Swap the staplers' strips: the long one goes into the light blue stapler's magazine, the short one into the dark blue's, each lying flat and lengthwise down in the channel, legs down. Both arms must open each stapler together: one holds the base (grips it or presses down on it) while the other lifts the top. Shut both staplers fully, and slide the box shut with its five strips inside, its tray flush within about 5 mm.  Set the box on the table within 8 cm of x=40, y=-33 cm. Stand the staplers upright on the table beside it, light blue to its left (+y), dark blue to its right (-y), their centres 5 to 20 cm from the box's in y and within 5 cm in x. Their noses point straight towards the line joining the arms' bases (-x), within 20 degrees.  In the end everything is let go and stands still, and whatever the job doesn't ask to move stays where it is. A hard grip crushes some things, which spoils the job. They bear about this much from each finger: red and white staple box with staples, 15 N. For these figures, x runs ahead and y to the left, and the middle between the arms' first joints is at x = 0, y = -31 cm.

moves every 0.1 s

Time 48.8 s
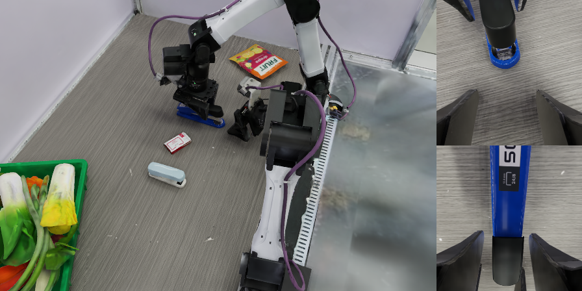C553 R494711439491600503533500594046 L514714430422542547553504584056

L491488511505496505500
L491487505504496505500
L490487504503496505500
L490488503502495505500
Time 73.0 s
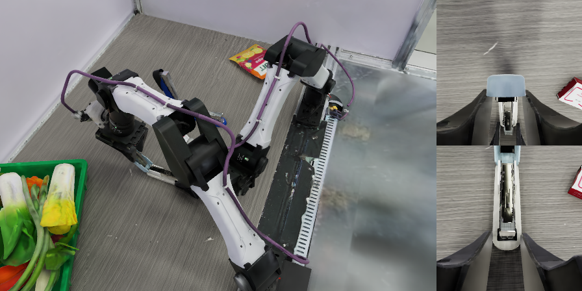C553 R477716383412531537538497593029 L446706395478597508537501593029

hold
hold
L502499500
L503499499
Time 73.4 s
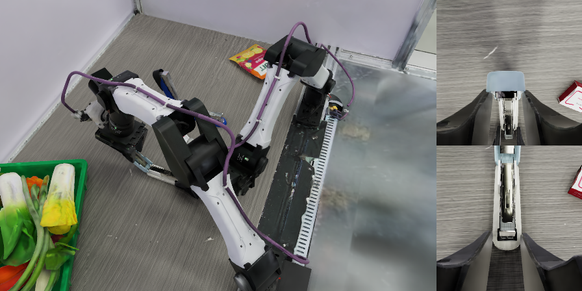C553 R477716383412531536537497593029 L446707396477597508538501593029

L502499499
L502499498
L502499498
L502499498
L502498498
L502498498
L502498498
L501498498
L501498498
L501498498
L502499498
L502498498
L502499498
L501499498
R500501499499500499535 L501499498500500499531
R500501499499500499535 L501499498500500499531
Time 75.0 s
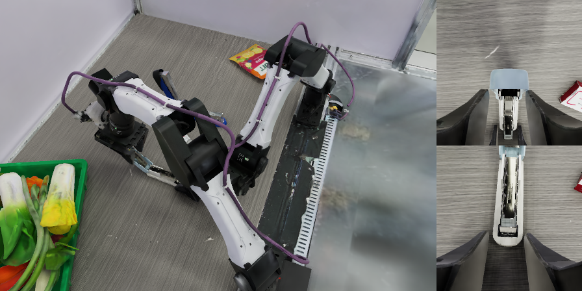C553 R478717381412534534535498594049 L446707395477597507537502593047

R500498502501502501527 L501499500500500500524
R499497506502502502500 L500498503
R499497507503503502500 L499498504
R499497507503503502500 L498498503
R499497507503503502500 L498497504
R504492504502495500500 L501482502
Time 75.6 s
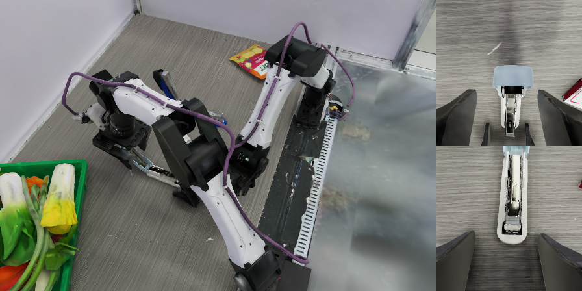C553 R478717381412534533535499594063 L447708394478597506537503593059

R509486501502486499500 L505467500
R515476499500482495500 L507456493
R517466494500479491500 L507446488503500502500
R515455487498480489500 L500451470504500502500
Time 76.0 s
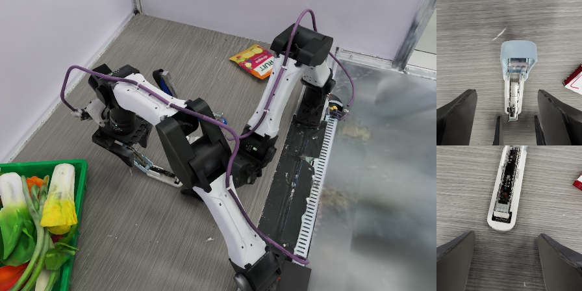C553 R482715382411540521521495598064 L449700392478597505537503593059

R515446485496481488500 L493461452503501502500
R513451489497483489500 L493476442504508502500
R510459492498484490500 L495489439505516502500
R502469494501479492500 L502494451510530504500
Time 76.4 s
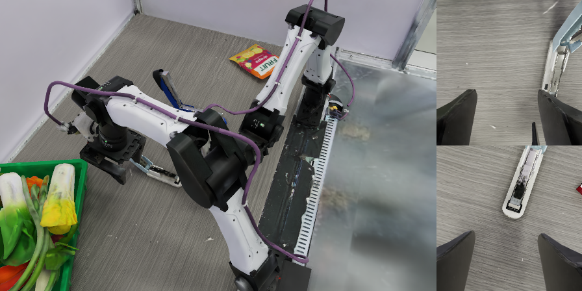C553 R487705379415552506504495600064 L448693371478597506540503592059

R496474495503474492500 L505493464515542508500
R489475498504467493495 L506491473518549510500
R485477501506461494495 L505489476520552512500
R484480501507457495493 L503490478520554513500
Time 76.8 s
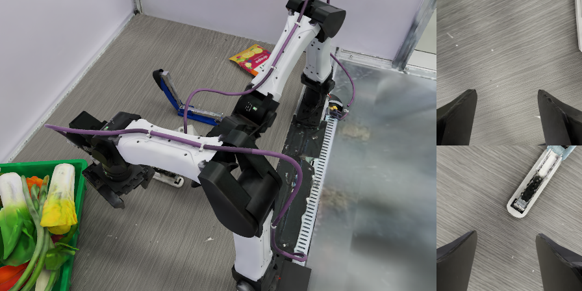C553 R484704380424564488476490597059 L454692356480595526570495571059

R485482497507453496500 L506492478520555512500
R485482494506450496495 L509493478520556512500
R484480492506448496500 L511493478520557512500
R481477490504451497500 L517494475518553510500
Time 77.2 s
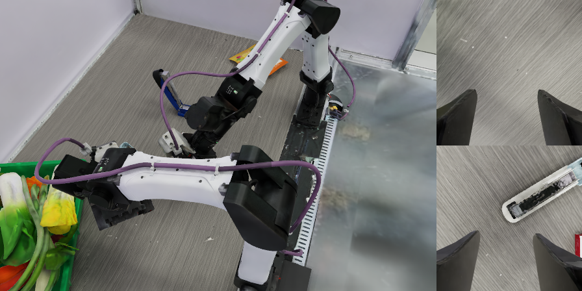C553 R480704382442574466438488578054 L454691343487588546594496534059

R481481490503454498500 L523495474517549508500
R487493493504461497500 L524495479515537504500
R493501497504467497500 L524495484512526502500
R487505501502473497500 L519496497510516500500
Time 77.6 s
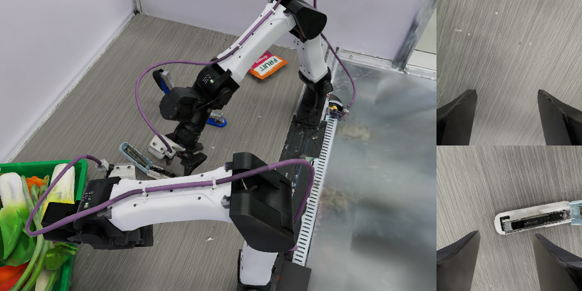C553 R475704381462580453415490552054 L458691332497584554600500505059

R478506504501476498500 L514496506509511499500
R473504504499483500500 L511496511509507498500
R475503505498489502500 L509495511508505498500
R486497502497493503500 L508495510508503497500
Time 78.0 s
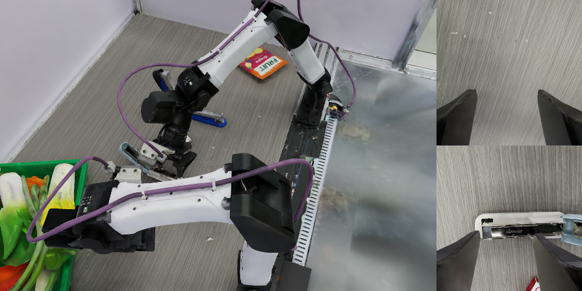C553 R469710384473583451409494540054 L459691331500583555600501498059

R490489497496494504500 L507496510508502497500
R489484495495496506500 L506496509507501497500
R488483495495497506500 L503497507505500498500
R488485496495498506500 L502498504503500499500
